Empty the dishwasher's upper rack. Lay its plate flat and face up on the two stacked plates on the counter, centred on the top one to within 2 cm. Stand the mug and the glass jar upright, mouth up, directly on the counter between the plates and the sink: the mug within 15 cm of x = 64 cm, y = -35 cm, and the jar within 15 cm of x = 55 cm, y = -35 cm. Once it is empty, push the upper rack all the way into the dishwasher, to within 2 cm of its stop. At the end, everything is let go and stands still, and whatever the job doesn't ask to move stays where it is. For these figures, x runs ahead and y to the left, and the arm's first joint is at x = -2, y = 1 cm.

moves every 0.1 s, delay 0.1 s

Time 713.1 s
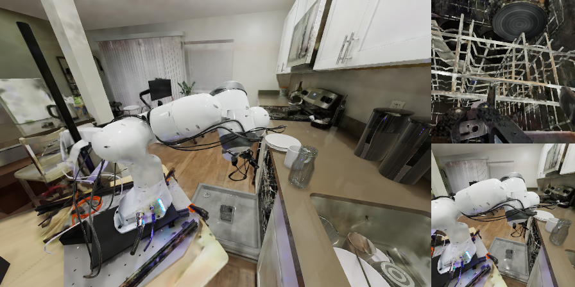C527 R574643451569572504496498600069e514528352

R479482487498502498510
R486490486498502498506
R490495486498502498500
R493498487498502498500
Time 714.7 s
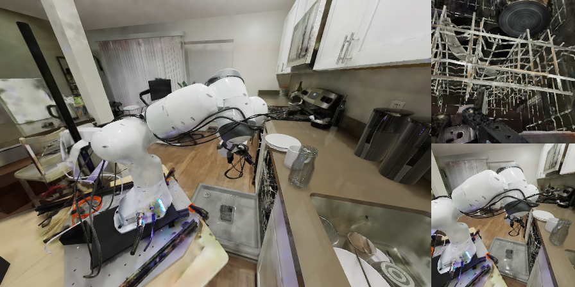C527 R568637448570571502497500600084e512521351

R500502501
R500502501
R500502501
R500502501
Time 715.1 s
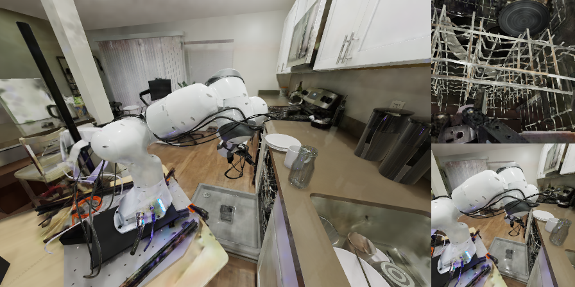C527 R568637448570571502497500600084e512521351

R500502501
R500502501
R500502501
R500502501
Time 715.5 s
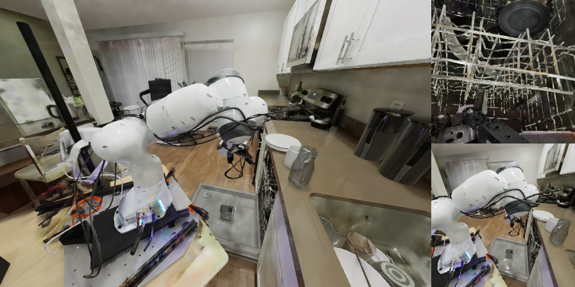C527 R568637448570571502497500600084e512521351

R500502501
R500502501
hold
hold
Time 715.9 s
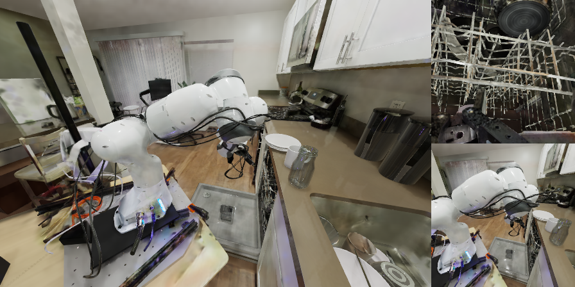C527 R568637448570571502497500600084e512521351

done
